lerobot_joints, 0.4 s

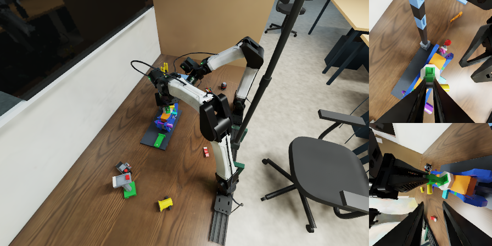R joints -1 88 52 -15 -62 20, 345 -104 178, 30 87 -38, 23 -46 -86, 35. L joints -32 115 107 -57 14 24, 391 -41 180, 22 -42 -88, -86 -51 3, 13. Camera 117 508 782, 19 -59 -79, -95 -31 0
{"right_j1.pos": -0.7, "right_j2.pos": 88.5, "right_j3.pos": 52.1, "right_j4.pos": -15.2, "right_j5.pos": -61.6, "right_j6.pos": 20.1, "right_grip.pos": 36, "left_j1.pos": -31.9, "left_j2.pos": 115.0, "left_j3.pos": 106.9, "left_j4.pos": -56.8, "left_j5.pos": 14.5, "left_j6.pos": 23.6, "left_grip.pos": 13}

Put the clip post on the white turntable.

{"right_j1.pos": -0.7, "right_j2.pos": 88.5, "right_j3.pos": 52.1, "right_j4.pos": -15.2, "right_j5.pos": -61.6, "right_j6.pos": 20.1, "right_grip.pos": 35, "left_j1.pos": -32.4, "left_j2.pos": 117.3, "left_j3.pos": 110.9, "left_j4.pos": -59.6, "left_j5.pos": 13.9, "left_j6.pos": 23.4, "left_grip.pos": 0}
